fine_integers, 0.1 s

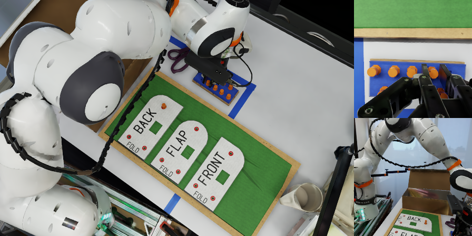R 535 -160 51, -28 4 -96, 15 99 0, 21. Camera 142 -297 1051, 22 17 -96, 45 -89 -5
53514,-15961,5105,-2215,-28453,-267,2121

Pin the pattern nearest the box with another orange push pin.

54197,-16102,4921,-2290,-28710,-306,2094
